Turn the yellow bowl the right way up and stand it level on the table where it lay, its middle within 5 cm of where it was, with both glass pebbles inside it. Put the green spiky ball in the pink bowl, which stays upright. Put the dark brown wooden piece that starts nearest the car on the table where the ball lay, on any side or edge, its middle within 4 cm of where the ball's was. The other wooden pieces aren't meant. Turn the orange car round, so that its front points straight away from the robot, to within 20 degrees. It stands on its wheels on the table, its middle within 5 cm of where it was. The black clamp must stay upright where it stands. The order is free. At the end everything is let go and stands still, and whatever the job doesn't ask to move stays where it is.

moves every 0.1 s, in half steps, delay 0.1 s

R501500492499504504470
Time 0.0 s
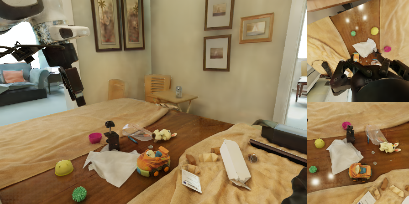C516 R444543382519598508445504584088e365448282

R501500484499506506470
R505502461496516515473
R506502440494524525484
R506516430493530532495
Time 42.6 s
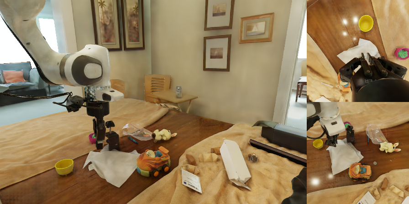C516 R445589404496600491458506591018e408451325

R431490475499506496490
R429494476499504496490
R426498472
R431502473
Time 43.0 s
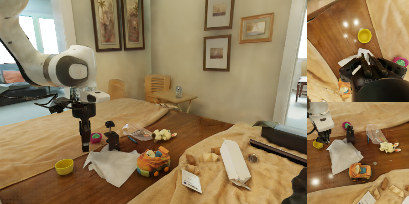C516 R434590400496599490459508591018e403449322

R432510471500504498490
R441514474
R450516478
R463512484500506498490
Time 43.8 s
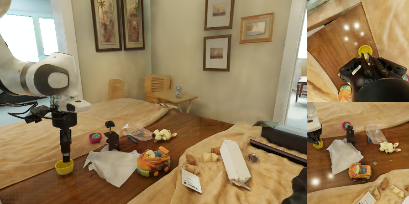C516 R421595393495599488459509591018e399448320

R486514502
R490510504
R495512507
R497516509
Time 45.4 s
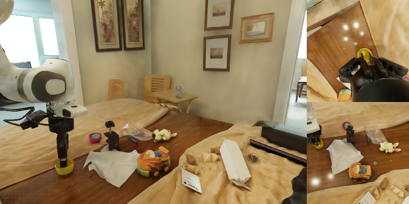C516 R419599393496599489460508591024e401449323

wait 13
R500492498
R500486498
R502468498
R504450499
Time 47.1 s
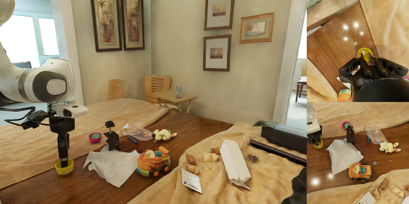C516 R420599394496599489460509591024e400448322

R526434508502494500500
R545424515502486500500
R566430521504482501500
R579440525505480503500
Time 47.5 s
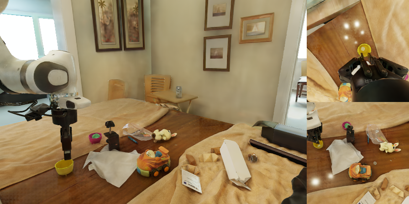C516 R425590396499599489456509589024e399447319

R581454525503480504500
R584466526503478506500
R584476528503476504500
R585486532503476504500
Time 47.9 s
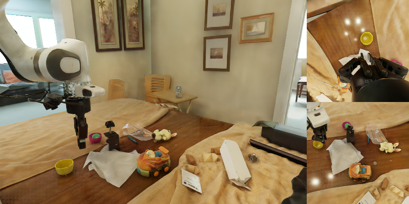C516 R437583400499600492447507585024e400447318

R589496534501476504519
R592504537501476504519
R596508538501476504515
R598510540501476504505
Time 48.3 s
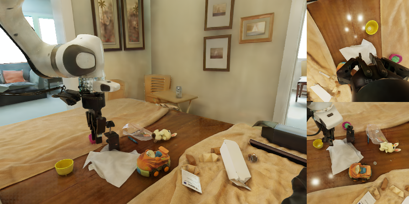C516 R450582404500600493439506579043e405449321

R598510540501476504500
R598510540501476504500
R598510542501474504500
R598508542501474504500
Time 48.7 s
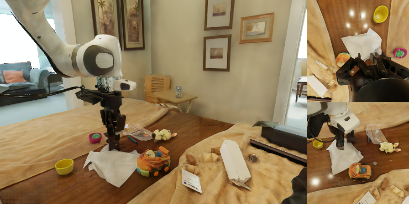C516 R464582409501600494430505571042e412453326

R598508542503474504500
R600510542503476504500
R600510542503476504500
R600510542503476504500
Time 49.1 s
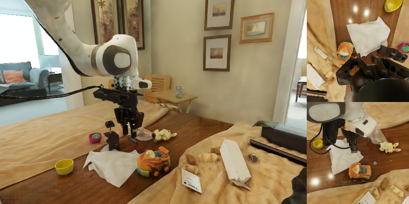C516 R478582414501600496423504563042e419457330

R601512544503474504500
R601514544503474504500
R596514542503476506500
R595528543503474506500
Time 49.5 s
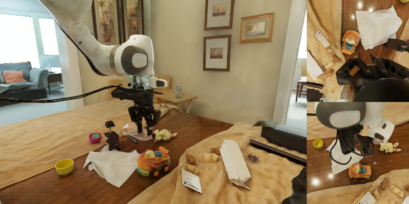C516 R492582418502600497416503554042e427464334

R588540542503474506500
R567540533503480504500
R547552526503482504500
R530554521503486504500
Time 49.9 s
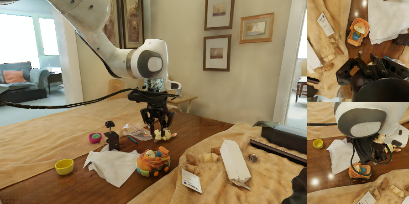C516 R502587422501600498411502545042e433471337

R521552519503486504500
R519546517505488503500
R517538515507490503500
R515532516506492501500
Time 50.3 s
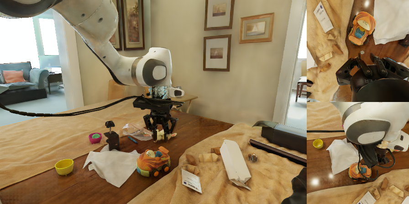C516 R504593422500600497409501541042e437475340

R513528514506494501500
R511526514506494501500
R509526515508494501500
R509528515508494501500
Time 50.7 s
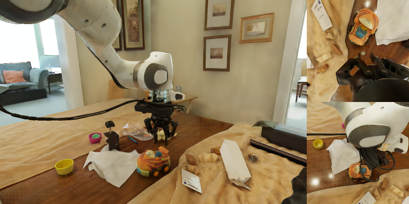C516 R504596423500600496408501539042e438477340

R509526515508494501500
R508520513508496501500
R508514513508496501500
R508510513508498501500
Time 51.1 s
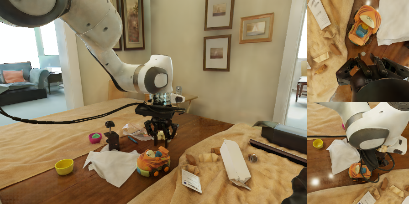C516 R504598423500600497408501538042e438478341

R508508513506498501500
R506508513506498501500
R506508509506498501500
R505506507
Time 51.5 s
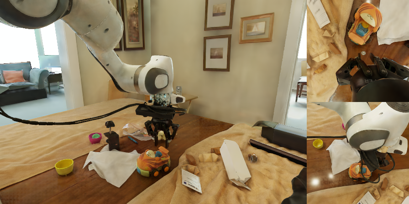C516 R505599424500600499407500538042e439479341

R503504504
hold
hold
hold
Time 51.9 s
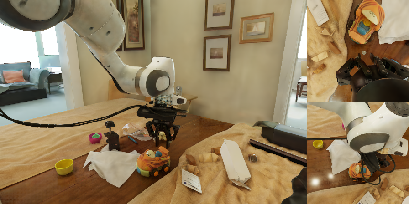C516 R505599424499600500407499537042e440480340

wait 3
R500502498
R500506498
R500516498
R500526498
R500534498
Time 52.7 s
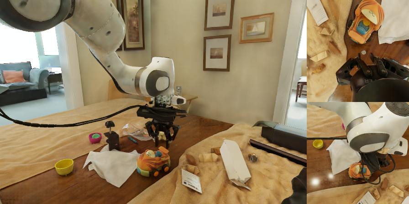C516 R505600424499600500407499537042e440480340

R502538498
R502534500
R504530499
R506520499
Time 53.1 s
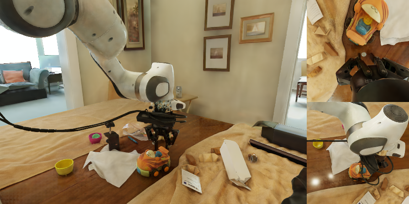C516 R504605424499600500407499537042e441482341

R506514499
R508508499
R508504499
R508502499500502498460
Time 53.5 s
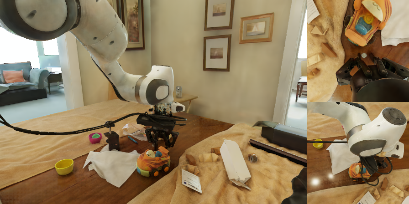C516 R504607425499600500407499536042e442483341

R506504499500502498460
R506504497498502498462
R504506497498502498472
R500506498498502498482
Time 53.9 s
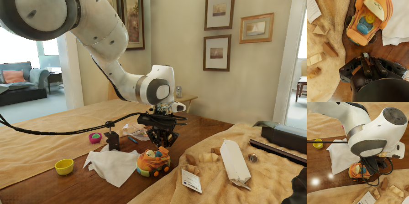C516 R505606424499600500407499537018e442483342

R500506498498502498482
R500506498498502500482
R500506498
R498506498
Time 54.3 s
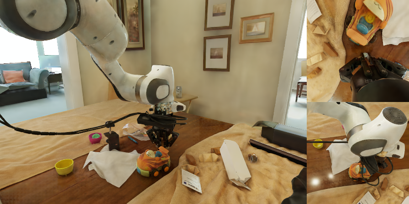C516 R505606425500600500407500537018e442483342

R498506498
R498506498
R498498498
R498488498
R498464498
R498440498
R498430498
R493422495
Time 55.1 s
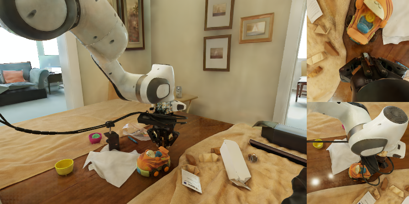C516 R507604425501600500407501538018e441482342

R488434492
R485448492
R483462493
R481470493
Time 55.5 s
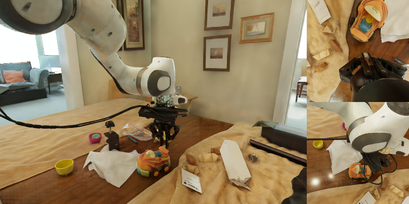C516 R508599425502600500407502538018e440481341

R481472493
R481472493
R485474492
R489480494
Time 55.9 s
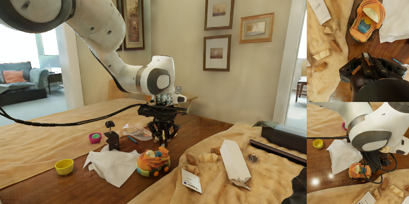C516 R506597425501600499407501537018e440480340

R490488491
R495498493
R495504495
R498506498
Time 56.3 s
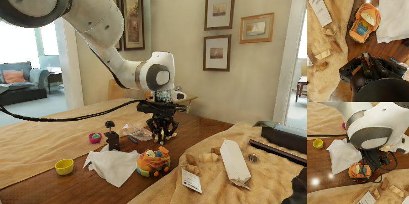C516 R505595424499600499408500538018e439478339

R500504502
R503502504
R503500506
R503500506
R503500506
R505500503
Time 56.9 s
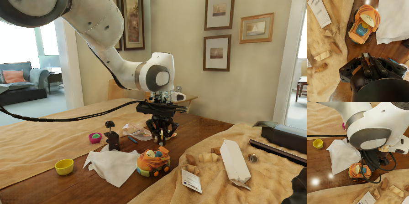C516 R505596424499600499407499538018e439478339

R505500503
R505500503
R505500503
hold
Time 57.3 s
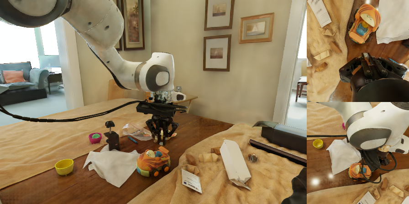C516 R505596424499600499407499537018e439478339

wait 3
R500496500
R498490498
R489474496
R483458493
R457454483
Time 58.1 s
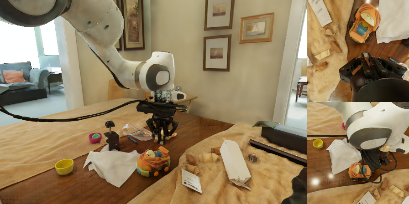C516 R505594425500600500407500538018e438476339

R430456471496502501490
R408468459494502501490
R394480451492504501490
R392488449494506501490
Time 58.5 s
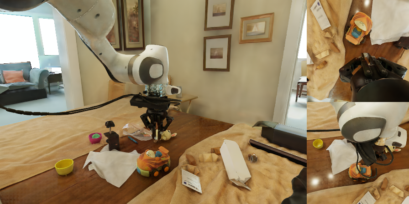C516 R496589423499600499407499536018e434470336

R392494449494508499490
R394496449494508499490
R394494451496508499490
R394492451496508499490
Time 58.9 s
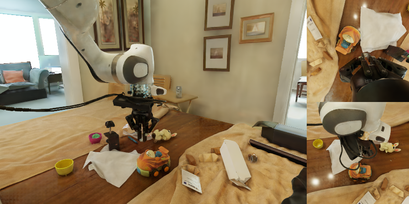C516 R482589417497600497407499538018e428463332

R394492451495508497490
R397490453495508497490
R397490455495508497490
R397490455495508497490
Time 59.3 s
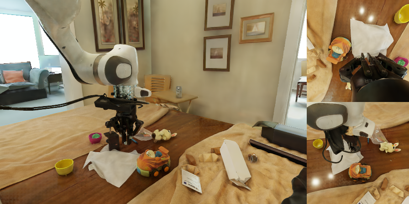C516 R468589412497600495408499539018e421458329

R399490454495508497490
R399490456495506497490
R399488456497506496490
R402488458497506496490
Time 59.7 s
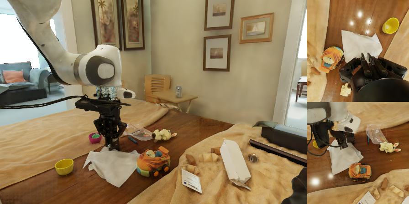C516 R453589406496600492408499540018e414453326

R401488456497508496490
R401490456497508496490
R406490459497508496490
R406498459497506496490
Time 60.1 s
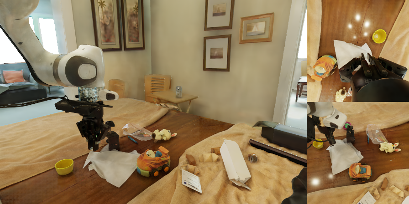C516 R439589401495599491409499542018e407450322

R408502461497506496490
R426504468497506496490
R436510472499506496490
R448514478499506496490
